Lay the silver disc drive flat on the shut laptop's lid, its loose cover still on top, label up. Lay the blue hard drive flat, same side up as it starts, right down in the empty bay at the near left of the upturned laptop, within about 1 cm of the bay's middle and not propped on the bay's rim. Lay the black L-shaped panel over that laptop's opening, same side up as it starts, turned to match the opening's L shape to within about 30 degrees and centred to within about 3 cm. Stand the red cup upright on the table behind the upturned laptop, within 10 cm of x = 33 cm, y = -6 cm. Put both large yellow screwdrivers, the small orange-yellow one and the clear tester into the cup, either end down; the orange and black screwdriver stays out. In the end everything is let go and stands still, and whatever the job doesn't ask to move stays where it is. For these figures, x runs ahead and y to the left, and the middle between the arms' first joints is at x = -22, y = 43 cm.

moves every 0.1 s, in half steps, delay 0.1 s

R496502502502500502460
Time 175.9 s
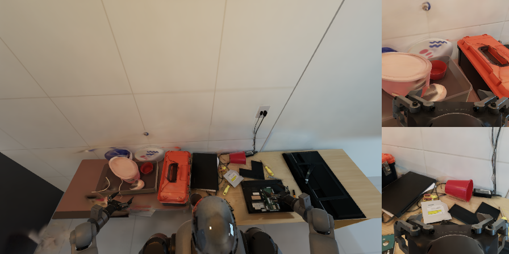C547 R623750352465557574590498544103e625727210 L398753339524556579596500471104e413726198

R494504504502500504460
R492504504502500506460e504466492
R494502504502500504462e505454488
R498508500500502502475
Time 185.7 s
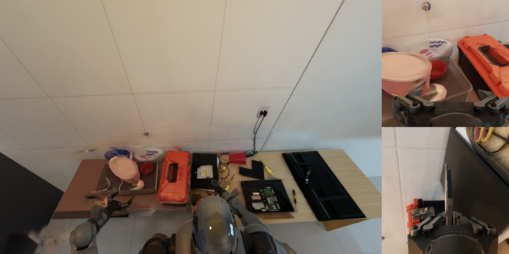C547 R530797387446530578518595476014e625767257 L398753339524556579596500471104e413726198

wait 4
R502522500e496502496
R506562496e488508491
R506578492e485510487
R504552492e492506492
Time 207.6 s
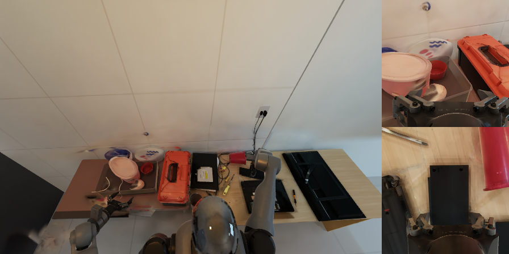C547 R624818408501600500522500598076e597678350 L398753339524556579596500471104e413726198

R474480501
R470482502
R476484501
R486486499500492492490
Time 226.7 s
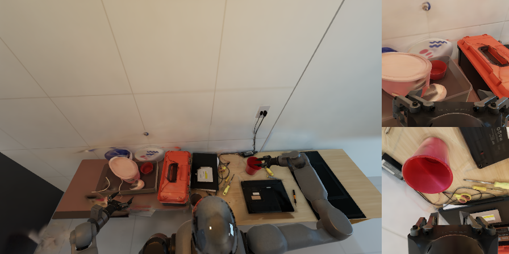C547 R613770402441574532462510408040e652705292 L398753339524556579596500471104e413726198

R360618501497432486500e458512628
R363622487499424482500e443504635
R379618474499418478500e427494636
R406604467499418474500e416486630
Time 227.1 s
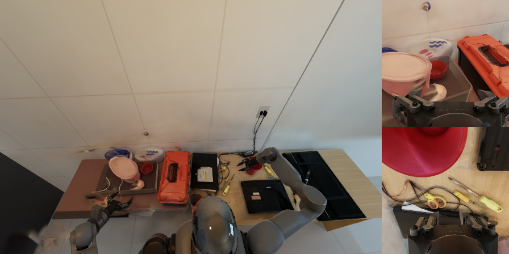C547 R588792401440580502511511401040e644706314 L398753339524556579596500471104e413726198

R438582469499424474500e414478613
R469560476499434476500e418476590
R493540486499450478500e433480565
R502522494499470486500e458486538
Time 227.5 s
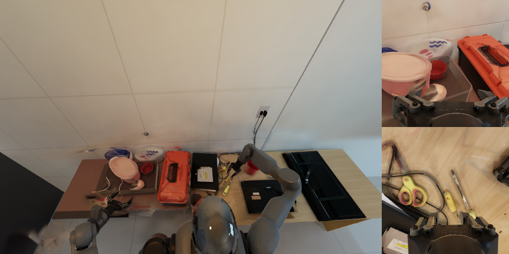C547 R576807395461589475561504421040e628703335 L398753339524556579596500471104e413726198

R504508500500490494500e483494515
R506502502
R502500504
hold
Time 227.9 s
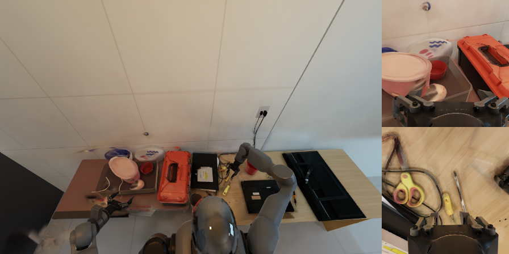C547 R576809394468590471568501426040e623701339 L398753339524556579596500471104e413726198

hold
hold
hold
R498518498e498510502
R494552494e492530506
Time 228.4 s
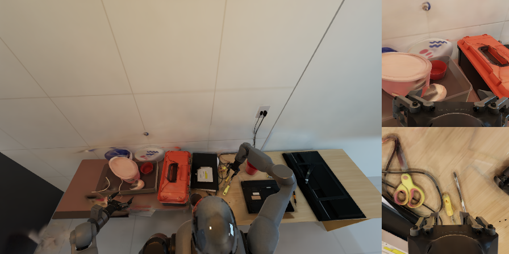C547 R576810395468590472567501426040e623702339 L398753339524556579596500471104e413726198

R492562490e490536506
R494536490e494522504
R496506500
hold
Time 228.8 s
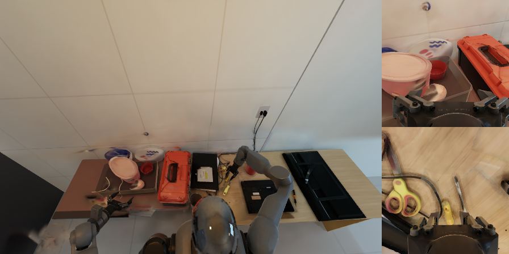C547 R575818394468590472567501426040e622706340 L398753339524556579596500471104e413726198

hold
hold
hold
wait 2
R500500500500498500460
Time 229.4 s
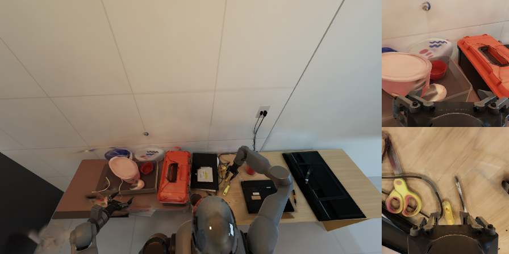C547 R575818394468590472567501426040e622706340 L398753339524556579596500471104e413726198

R500500500500498500460
R500500500500500500472
R502500500500500500486
R502500500500500500487
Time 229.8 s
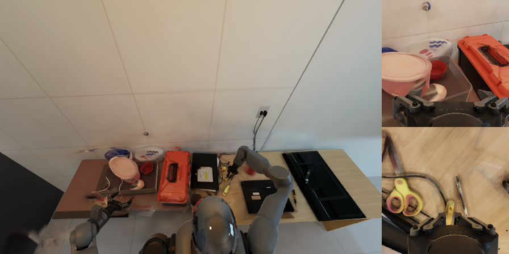C547 R575818394468590472568501427014e622706340 L398753339524556579596500471104e413726198

R502500500500500500487
R502488500
R502476500
R498468502
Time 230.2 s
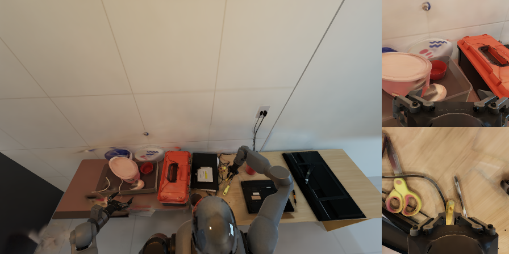C547 R576816394468590471568500426014e622705340 L398753339524556579596500471104e413726198

R494474502e498472502
R496476500498502494490e488464509
R500474500497504484490
R496468500497504482490
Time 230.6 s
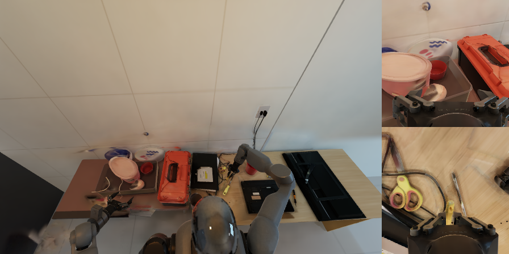C547 R576811394472592471566496425014e621699341 L398753339524556579596500471104e413726198

R496472498495504484490
R498474498497504484490e473456515
R498472498497506482490e469448516
R500466500497506480490
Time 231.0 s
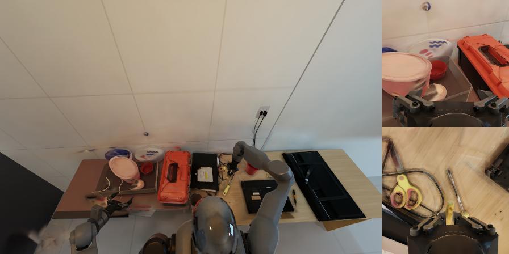C547 R576805394483594470561486422014e617693343 L398753339524556579596500471104e413726198

R498474500497504484490
R498476500499504484490
R500472498499506482490e465454512
R498468500499506480490e457446512
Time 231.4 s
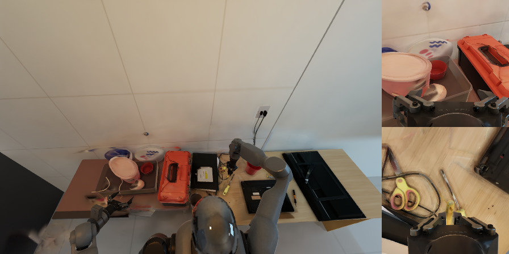C547 R576799393493595468555477420014e612686345 L398753339524556579596500471104e413726198

R502474502501504484490
R500476498501504484490
R502472496499506480490
R496468500501506480490e448454511
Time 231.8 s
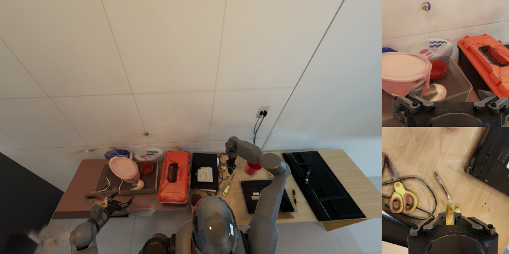C547 R576794393504595469548470417014e605679347 L398753339524556579596500471104e413726198

R498476502501504486490e452456506
R504476502501504484490
R504474500503508480490
R500468500503508480490
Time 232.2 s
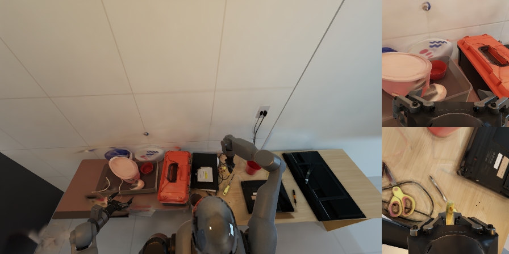C547 R576789394514594470540466415014e596672348 L398753339524556579596500471104e413726198

R500476498501504486490e454466502
R502478500503504484490e448464501
R506472500505506480490
R498468498505508480490
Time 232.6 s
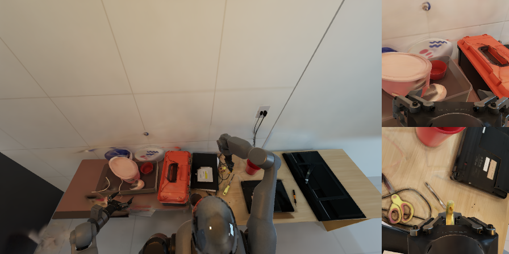C547 R576783394525592471531464412014e589666348 L398753339524556579596500471104e413726198

R500478498503506486490
R498490498
Re486494501
Re488496501
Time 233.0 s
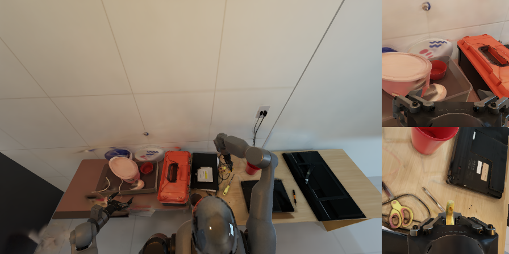C547 R576780393529591471527463411014e585664348 L398753339524556579596500471104e413726198

hold
hold
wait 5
R517498511504500496490e496494498
R562484537519504485490e493476488
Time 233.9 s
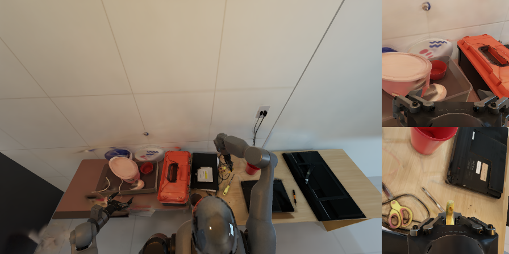C547 R576780393530591472527464411014e584662347 L398753339524556579596500471104e413726198

R624458568537508470490e491450472
R679420585550510457490e488430459
R713382585558510451490e485422449
R724348571557510449490e485422443
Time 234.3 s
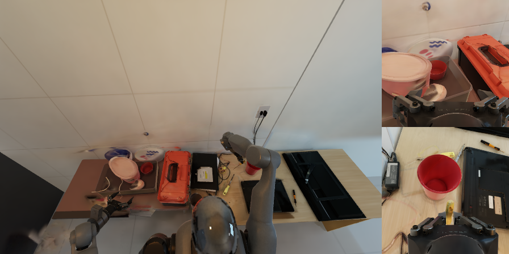C547 R604769408550586497516487402014e582653342 L398753339524556579596500471104e413726198

R709332545550508451490e487432445
R667348522538506460490e490448452
R602400505523504475490e492468468
R540460498507502490490e495488488
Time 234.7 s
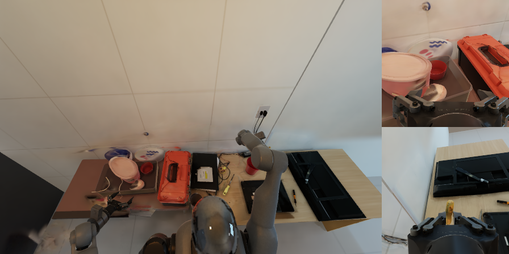C547 R644736417576562520511517402014e579640332 L398753339524556579596500471104e413726198

R506494498
hold
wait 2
R494526504e497510512
R483588513500498502490e490542543
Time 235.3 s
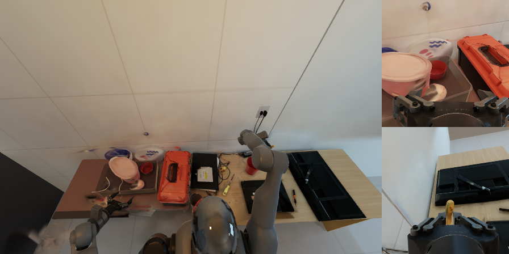C547 R645737417576561520511518402014e578643334 L398753339524556579596500471104e413726198

R469662518e484580575
R466710502e479612591
R469718484e476626585
R474690467496502500490e481614565
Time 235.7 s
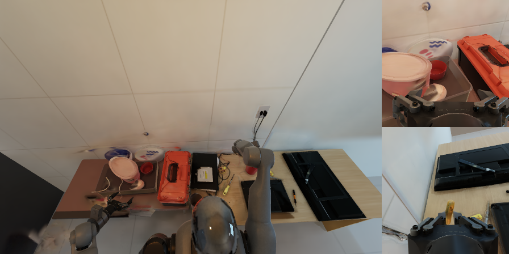C547 R638774419575562521512519402014e575657345 L398753339524556579596500471104e413726198

R486622471e488580539
R494544492e495532514
R500504504
R500496506
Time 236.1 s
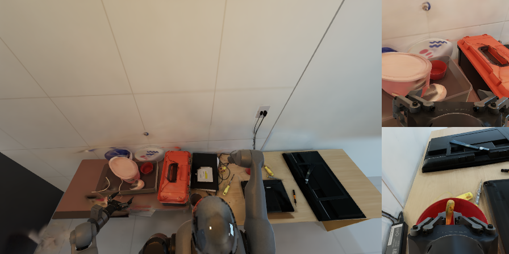C547 R637790414576562519511517402014e573669352 L398753339524556579596500471104e413726198

R500498504
R500498504
R500498504
hold
hold
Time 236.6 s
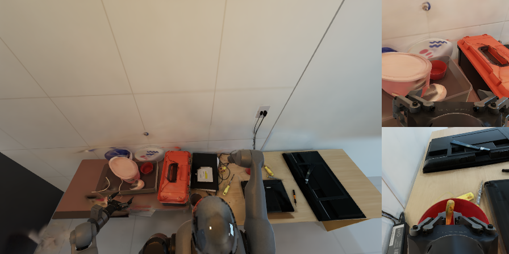C547 R637789415576562520511517402014e573669352 L398753339524556579596500471104e413726198

hold
R494488500500500500515
R490478499500500500515
R486472497500500498513
R490482493e522484491
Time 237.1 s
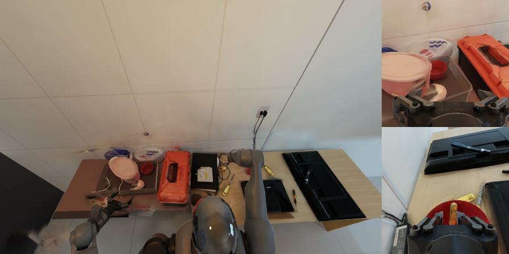C547 R635785415576561520511518402028e574666351 L398753339524556579596500471104e413726198

R494484494496500508500e543474484
R500482492493504520500
R500468500493504520500
R502474502497502514500
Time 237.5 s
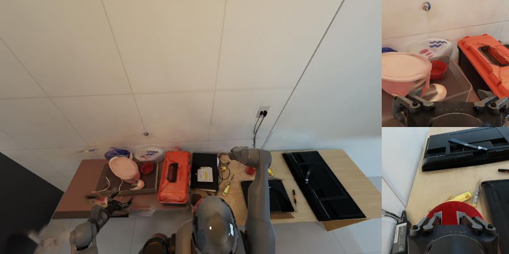C547 R634781414570570516508515401028e580661347 L398753339524556579596500471104e413726198

R504478500495504520500e555476475
R502478496492506530500e572476468
R502470504494510534500
R498470506494510534500
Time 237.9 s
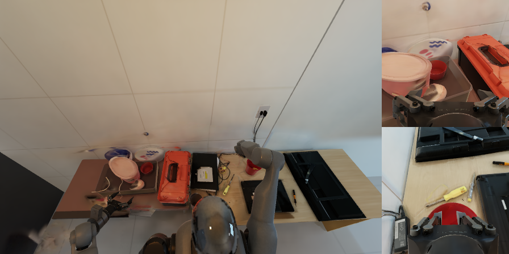C547 R634777414556583509502510401028e590656342 L398753339524556579596500471104e413726198

R500474506496510534500
R502474506498512534500e563504477
R502474504498516532500e559512481
R502474504498518532500
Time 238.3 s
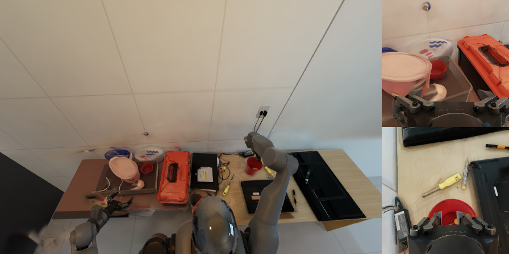C547 R634773413537593503492506400028e600655338 L398753339524556579596500471104e413726198

R502482506499510518500
R506494506
R496502498
R498502498
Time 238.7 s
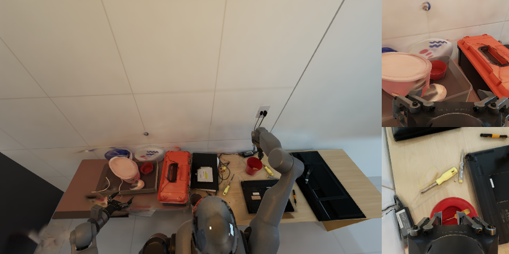C547 R634770414526596500486504401028e606658337 L398753339524556579596500471104e413726198

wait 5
R565548471496506492500e512522507
R685626404489518475500e533562518
R660606408489516479500e531552514
R627580405487514483500e526542509
